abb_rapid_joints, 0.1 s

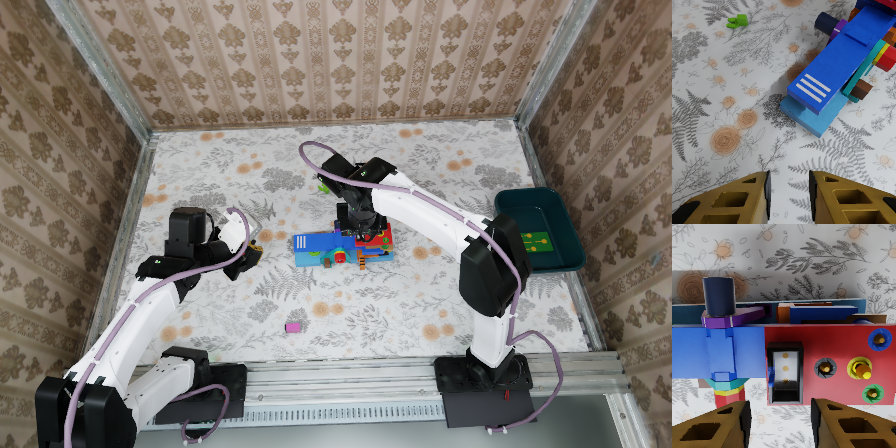R joints 41 108 94 -67 7 41, 300 -55 141, 19 0 -98, 2 -100 0, 32. L joints -13 58 36 -26 27 28, 261 179 150, 50 -56 -67, -74 -67 0, 21. Camera -138 -9 939, 49 1 -87, -3 -100 -2
T_ROB_R: MoveAbsJ [40.6,108.3,94.2,-67.4,7.0,40.6], vmax, fine, tool0;
T_ROB_R: g_MoveTo 32.4;
T_ROB_L: MoveAbsJ [-13.0,58.1,36.4,-26.2,27.5,27.6], vmax, fine, tool0;
T_ROB_L: g_MoveTo 20.7;

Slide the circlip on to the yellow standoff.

T_ROB_R: MoveAbsJ [40.5,108.4,94.5,-67.0,6.9,40.1], vmax, fine, tool0;
T_ROB_R: g_MoveTo 32.0;
T_ROB_L: g_MoveTo 19.9;
